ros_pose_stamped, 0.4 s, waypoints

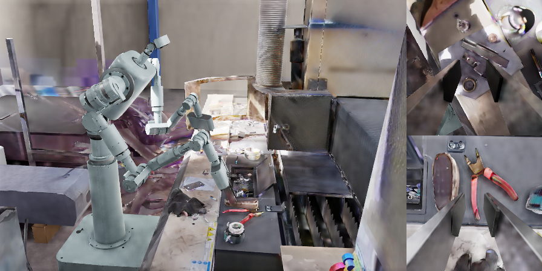R 553 -395 58, 42 1 -91, 3 -100 0, 30. L 375 256 82, 19 36 -91, 88 -47 0, 40. Camera 573 -1774 844, -10 93 -34, 99 11 0
right_pose: {position: {x: 0.5526, y: -0.3952, z: 0.0578}, orientation: {x: -0.977, y: -0.014, z: -0.213, w: 0.004}}
right_gripper: {position: 0.0296}
left_pose: {position: {x: 0.3748, y: 0.2557, z: 0.0818}, orientation: {x: -0.838, y: -0.504, z: -0.180, w: 0.106}}
left_gripper: {position: 0.0404}

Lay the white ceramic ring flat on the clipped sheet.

right_pose: {position: {x: 0.5527, y: -0.3952, z: 0.0577}, orientation: {x: -0.977, y: -0.014, z: -0.213, w: 0.004}}
right_gripper: {position: 0.0286}
left_pose: {position: {x: 0.3785, y: 0.2538, z: 0.0847}, orientation: {x: -0.838, y: -0.505, z: -0.178, w: 0.106}}
left_gripper: {position: 0.0406}
